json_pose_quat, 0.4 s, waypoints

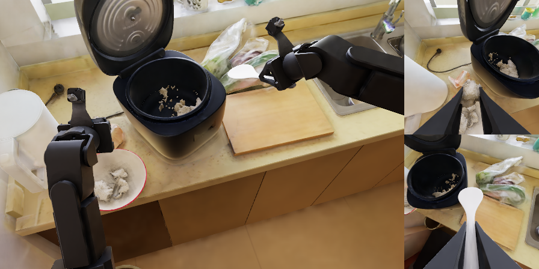R 556 -211 278, 57 30 -76, 41 -91 -6, 16. L 557 194 230, 80 -19 -56, -22 -98 2, 28. Camera 113 71 773, 54 -15 -83, -27 -96 0
{"right": {"position": [0.556, -0.211, 0.278], "rotation": [0.097, -0.920, -0.186, -0.332], "gripper": 0.016}, "left": {"position": [0.557, 0.194, 0.230], "rotation": [0.059, 0.879, -0.094, 0.464], "gripper": 0.028}}

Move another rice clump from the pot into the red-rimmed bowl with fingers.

{"right": {"position": [0.556, -0.210, 0.279], "rotation": [0.092, -0.922, -0.187, -0.326], "gripper": 0.000}, "left": {"position": [0.536, 0.233, 0.220], "rotation": [0.031, 0.880, -0.062, 0.469], "gripper": 0.025}}
